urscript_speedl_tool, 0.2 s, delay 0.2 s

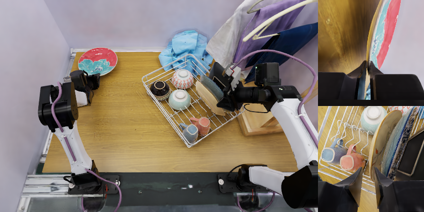R 245 656 392, -66 62 41, 58 8 81, 21. L -328 809 646, -11 43 90, -5 -90 43, 6. Camera 853, 0 87 49, 100 0 0

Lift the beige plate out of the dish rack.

speedl(in_tool([-0.003, 0.001, 0.025, -0.01, 0.01, 0.00]), a=5) # right
rq_move(193) # right
speedl(in_tool([0.000, 0.000, 0.000, 0.00, 0.00, 0.00]), a=5) # left
rq_move(255) # left
